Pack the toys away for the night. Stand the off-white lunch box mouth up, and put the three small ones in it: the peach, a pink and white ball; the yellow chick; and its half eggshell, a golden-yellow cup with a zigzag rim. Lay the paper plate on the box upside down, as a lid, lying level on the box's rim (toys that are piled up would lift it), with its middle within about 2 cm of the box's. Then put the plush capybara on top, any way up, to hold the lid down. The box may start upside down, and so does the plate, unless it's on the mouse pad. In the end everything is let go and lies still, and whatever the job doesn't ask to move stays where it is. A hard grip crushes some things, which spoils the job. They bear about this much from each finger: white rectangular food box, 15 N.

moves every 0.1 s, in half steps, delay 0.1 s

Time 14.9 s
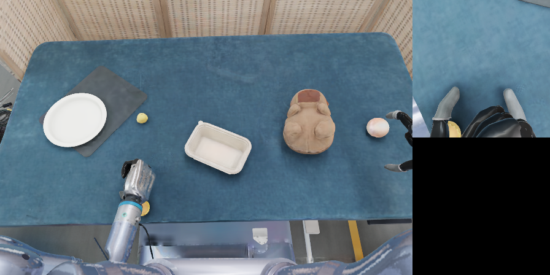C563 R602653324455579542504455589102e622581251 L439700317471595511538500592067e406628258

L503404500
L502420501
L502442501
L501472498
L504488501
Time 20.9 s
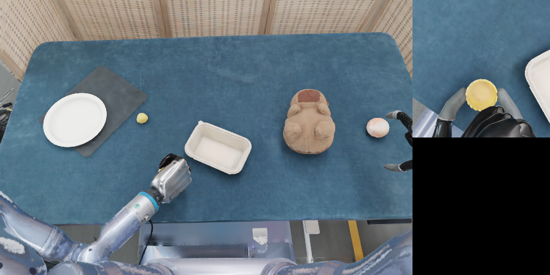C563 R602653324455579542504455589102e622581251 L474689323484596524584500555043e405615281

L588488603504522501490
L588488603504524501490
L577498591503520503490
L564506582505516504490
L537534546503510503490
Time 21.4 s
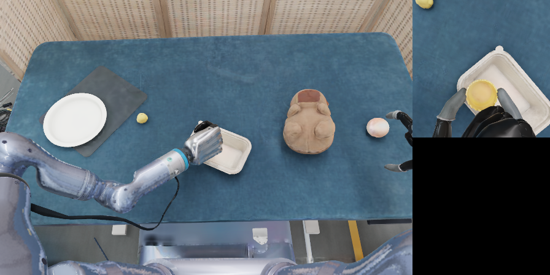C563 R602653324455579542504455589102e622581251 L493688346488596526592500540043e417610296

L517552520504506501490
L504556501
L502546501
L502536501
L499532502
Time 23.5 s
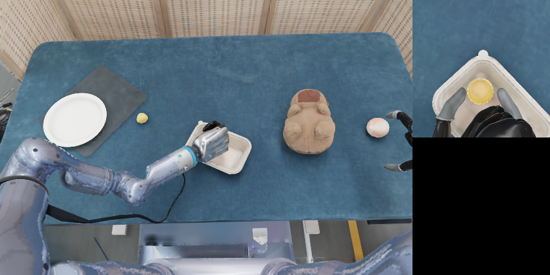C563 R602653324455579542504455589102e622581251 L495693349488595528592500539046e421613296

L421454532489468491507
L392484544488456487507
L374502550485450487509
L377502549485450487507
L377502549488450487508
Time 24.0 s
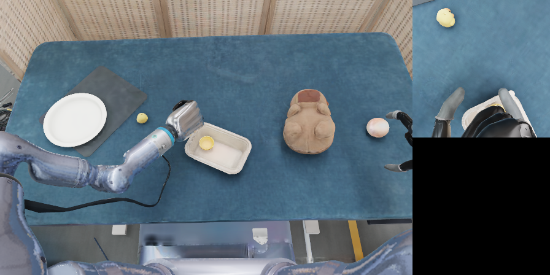C563 R602653324455579542504455589102e622581251 L471688360491599514573497569053e412606295

L376502551488450487506
L377502552488452489507
L384502550488456492506
L415502537491468495506
L438500528495478496505
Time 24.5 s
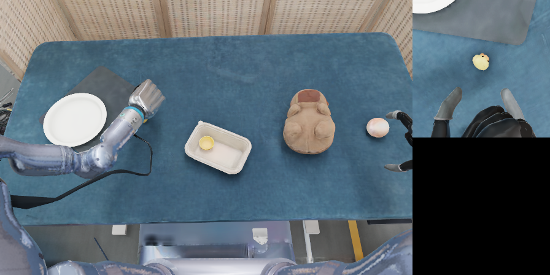C563 R602653324455579542504455589102e622581251 L445688370498600501542500591060e407602293

L470500513497488497500
L482500505
L493500502
L495500503
L495500503
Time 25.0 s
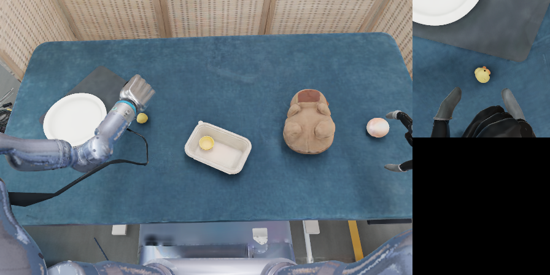C563 R602653324455579542504455589102e622581251 L442688372500600500538500593061e407601294

L495500503
hold
hold
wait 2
L500526500
L500552500
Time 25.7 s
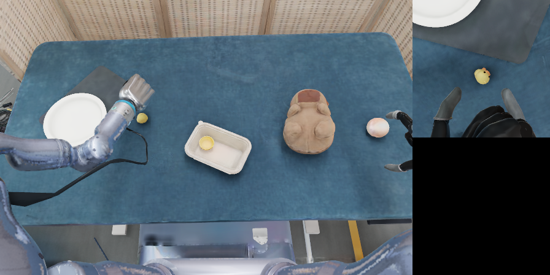C563 R602653324455579542504455589102e622581251 L441689373500600501537500593061e408603293

L501570493
L502572491
L502558494
L502544494
L501522496500502500460
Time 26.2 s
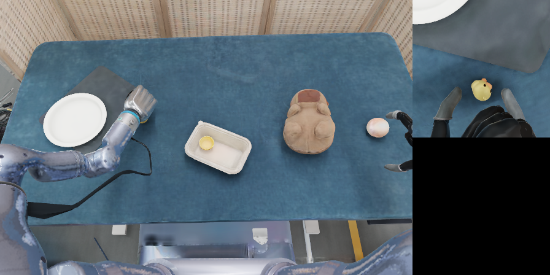C563 R602653324455579542504455589102e622581251 L441703373500600500537500593061e413612291

L501510496500502500460
L501504496499500502460
L501504496499500502481
L505504497
L510504495
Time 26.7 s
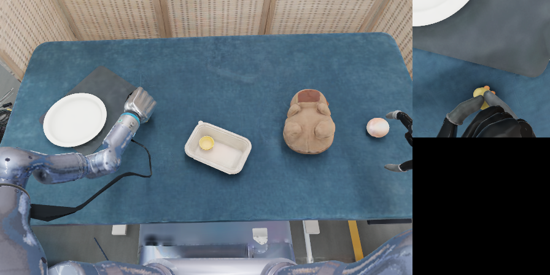C563 R602653324455579542504455589102e622581251 L441704373499600501537500593000e414614291

L504504495
L504504495
L504504495
L504504495
L504504495
L503502497
L503502497
L503502497
L503502497
L503502497
L505504494498502499540
L508506494498502499540
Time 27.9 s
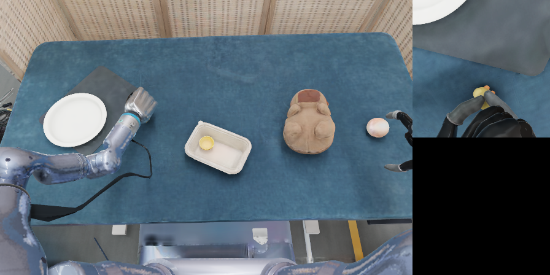C563 R602653324455579542504455589102e622581251 L441704373499600501537500593011e413612291

L505478494498502499540
L499442502502498501532
L493410508503496500523
L498396509504498498510
L496412510
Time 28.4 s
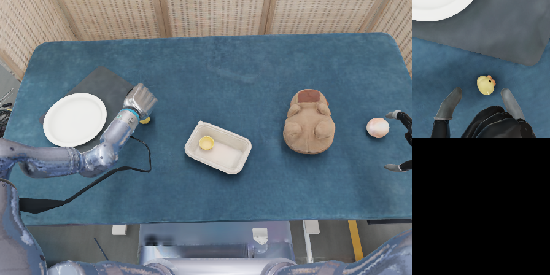C563 R602653324455579542504455589102e622581251 L442692370499600499538502593060e409605293

L495432509
L496464505
L498480506
L499492504
L499492504
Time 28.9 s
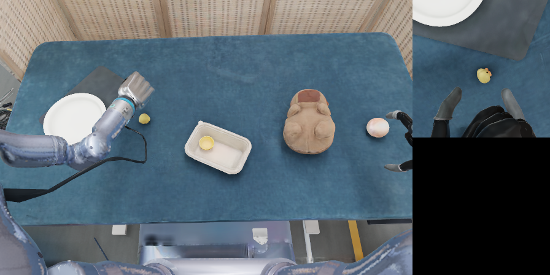C563 R602653324455579542504455589102e622581251 L442685371499600499538501593060e406597295

L499492504
L499492504
L499494504
L500496503
hold
hold
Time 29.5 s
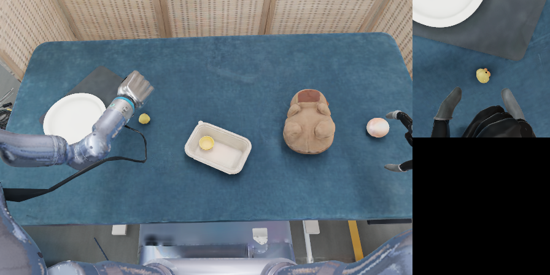C563 R602653324455579542504455589102e622581251 L442684372499600500538500593060e406598295

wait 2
L501510498
L504520498
L501526498
L494524500
L493516502
L493508502
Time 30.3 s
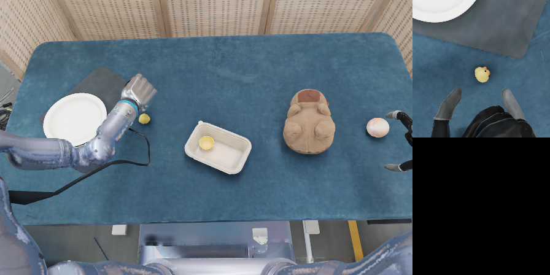C563 R602653324455579542504455589102e622581251 L444688371500600500538500592060e408600294

L492504501
L492504501
L492504501
L492504501
L493502502
L496502502
hold
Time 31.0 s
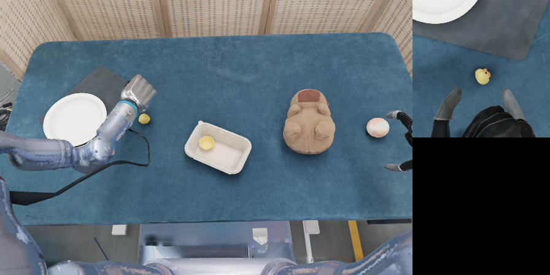C563 R602653324455579542504455589102e622581251 L443688371499600501538500593060e408601294

hold
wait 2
L500526500
L502552501
L503568497
L504568498
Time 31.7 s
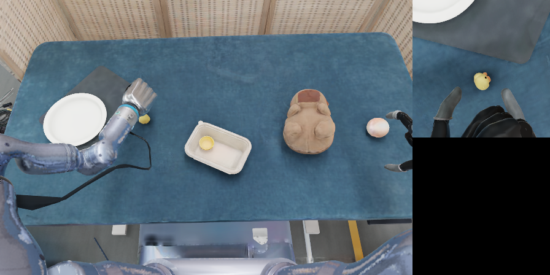C563 R602653324455579542504455589102e622581251 L443696372500600501537500593060e411606293

L503554497
L503540497
L500518500500500500460
L500506500500500500460
L500500500500500500460
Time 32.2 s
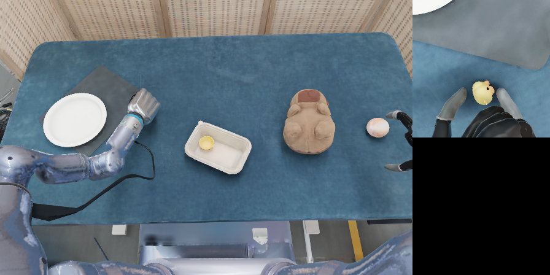C563 R602653324455579542504455589102e622581251 L443704371499600500537500593021e415613292

L500500500500500500482
L500500500500500500489
L500500500500500500489
L500500500500500500489
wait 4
L500472500
L500446500
L521422494500510497490
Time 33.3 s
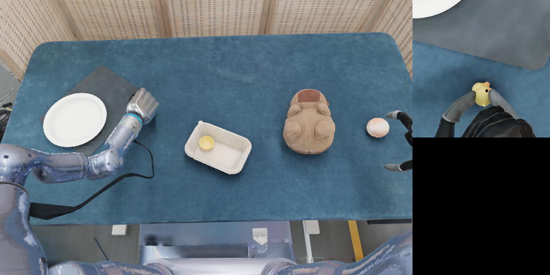C563 R602653324455579542504455589102e622581251 L442700371498600500537501593015e412610292

L539416486500520497490
L566442467500536497490
L583472453501550498490
L597492441499556502490
L593492443499556502490
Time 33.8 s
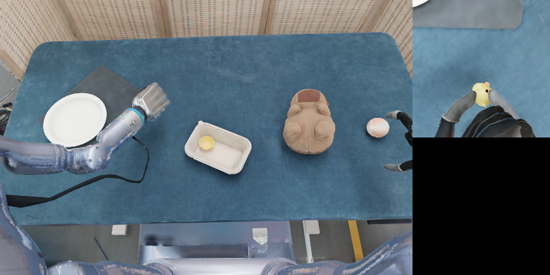C563 R602653324455579542504455589102e622581251 L458689363499600501565500576015e406599294

L596490445500556500490
L593490446502558501490
L593490446502558501490
L585490455505558504490
L587488459505556504490
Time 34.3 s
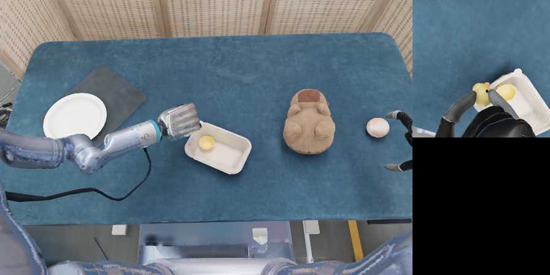C563 R602653324455579542504455589102e622581251 L482687349502600498593499537014e410595298

L589488459506556502490
L581500462506550502490
L573516463504546501490
L544538477503528500490
L521554492503512500491
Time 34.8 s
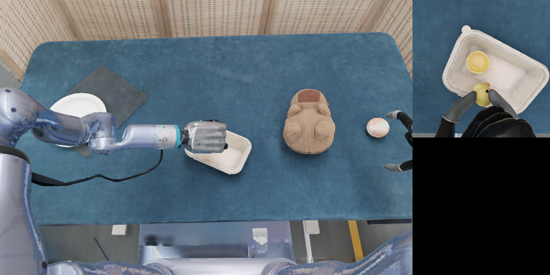C563 R602653324455579542504455589102e622581251 L499689340500600500600500499014e424594305

L505554497
L503544497
L503534497
L503532497
L503518497500500500536
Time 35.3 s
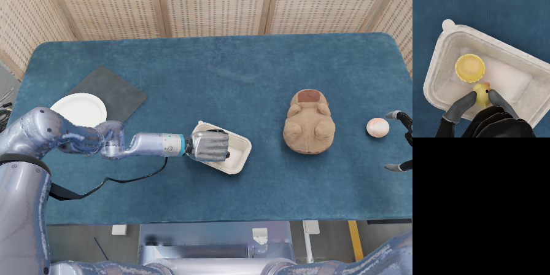C563 R602653324455579542504455589102e622581251 L500700340500600500600500499014e429603304

L501506498500500500536
L500500500500500500523
L501498498500500500506
L502498501
L501498498
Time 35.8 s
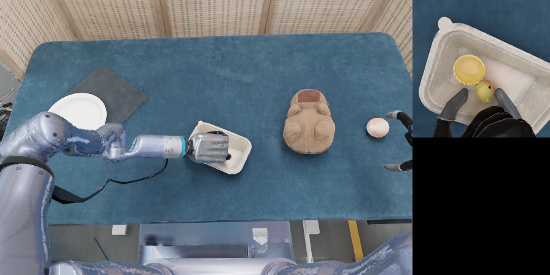C563 R602653324455579542504455589102e622581251 L500701340499600501600501499039e430605303

L504498498
hold
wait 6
R512514516493508499500 L498470499
R525528532487514499500 L498440499
R539544555480524498500 L474414499498492493507
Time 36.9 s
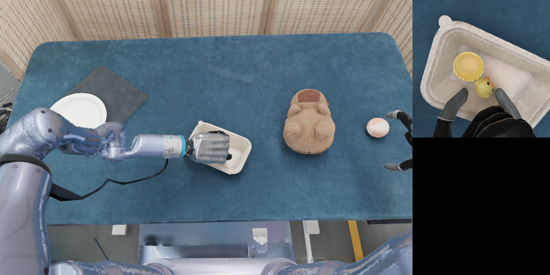C563 R605656327457581541509459591102e621581254 L500696339500600500600500498039e425601303

R549556569473530498500 L449408495496484489507
R552564577470534501494 L404426485492468482513
R556566581470534501495 L378446478490458475512
R552568583470536501500 L364460474487454473516
R551568584470536501500 L366456473488456471512
